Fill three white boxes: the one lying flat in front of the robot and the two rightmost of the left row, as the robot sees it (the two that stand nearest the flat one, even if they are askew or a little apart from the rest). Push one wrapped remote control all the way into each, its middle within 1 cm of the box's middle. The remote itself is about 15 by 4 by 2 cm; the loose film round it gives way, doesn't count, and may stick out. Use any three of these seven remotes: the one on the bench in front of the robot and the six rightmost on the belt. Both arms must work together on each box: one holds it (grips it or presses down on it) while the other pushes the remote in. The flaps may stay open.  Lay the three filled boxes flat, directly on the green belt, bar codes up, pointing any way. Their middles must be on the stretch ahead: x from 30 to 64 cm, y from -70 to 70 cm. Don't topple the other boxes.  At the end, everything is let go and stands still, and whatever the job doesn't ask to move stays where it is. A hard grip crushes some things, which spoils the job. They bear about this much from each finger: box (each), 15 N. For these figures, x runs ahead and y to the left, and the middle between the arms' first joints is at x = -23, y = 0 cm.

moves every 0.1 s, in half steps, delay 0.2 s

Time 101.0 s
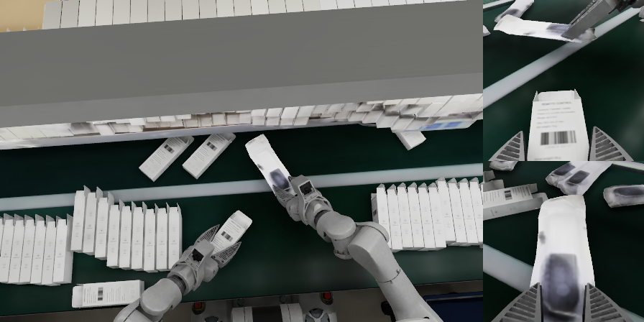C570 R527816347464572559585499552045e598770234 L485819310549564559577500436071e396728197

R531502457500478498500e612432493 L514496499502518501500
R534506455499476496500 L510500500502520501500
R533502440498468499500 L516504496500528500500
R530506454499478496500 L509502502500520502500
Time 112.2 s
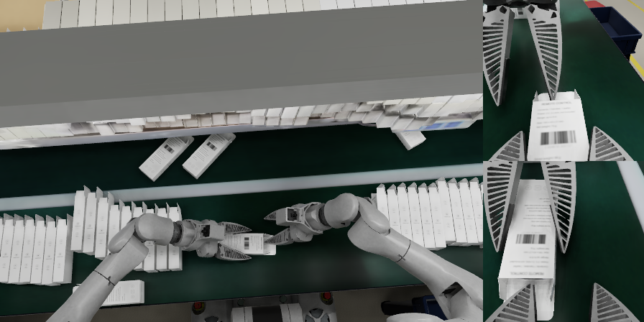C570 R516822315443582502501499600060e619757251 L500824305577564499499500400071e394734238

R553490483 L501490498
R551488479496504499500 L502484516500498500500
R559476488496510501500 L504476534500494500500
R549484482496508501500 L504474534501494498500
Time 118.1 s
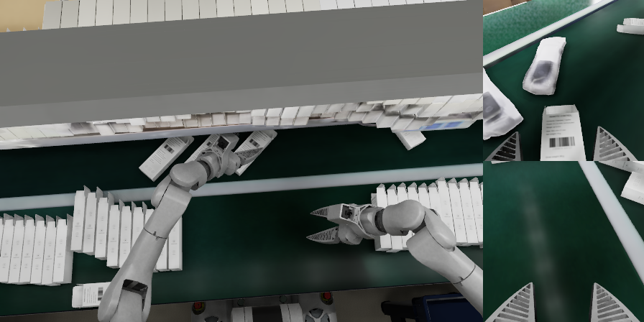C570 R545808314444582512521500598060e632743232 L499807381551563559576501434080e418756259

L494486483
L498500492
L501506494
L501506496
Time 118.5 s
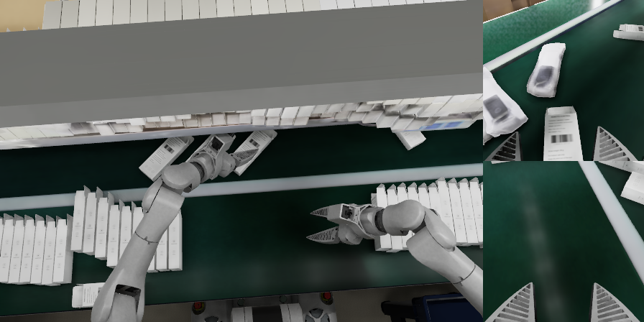C570 R545808314444582512521500598060e632743232 L497802379550563559575501434080e415755257

L501504496
L501504496
L501502496
L500502498
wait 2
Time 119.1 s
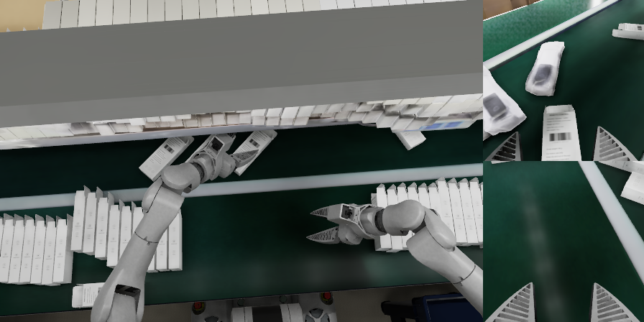C570 R545808314444582512521500598060e632743232 L497803378551564558575500434080e415755257

hold
hold
hold
hold
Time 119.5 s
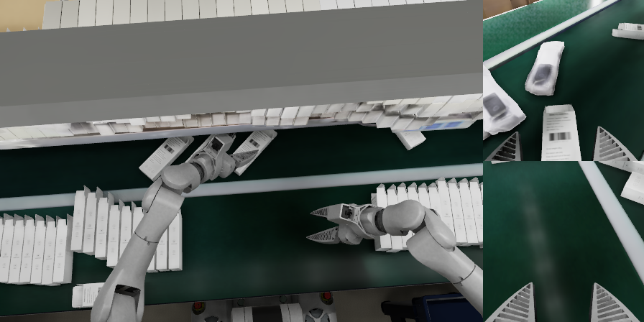C570 R545808314444582512521500598060e632743232 L497803378551564558575500434080e415755257

hold
hold
hold
hold
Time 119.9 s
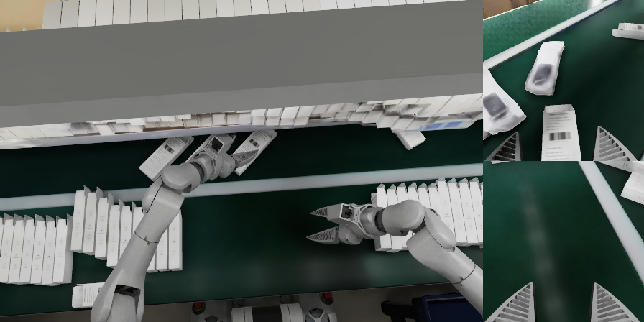C570 R545808314444582512521500598060e632743232 L497803378551564558575500434080e415755257

hold
hold
hold
hold
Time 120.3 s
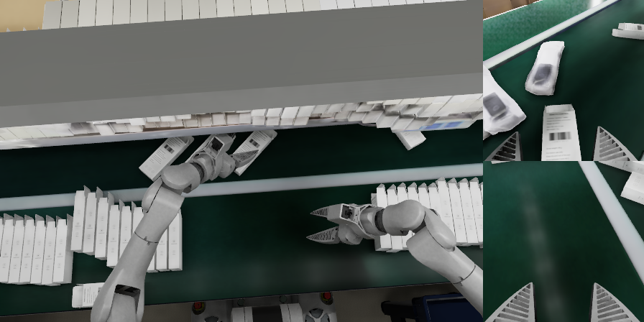C570 R545808314444582512521500598060e632743232 L497803378551564558575500434080e415755257

done
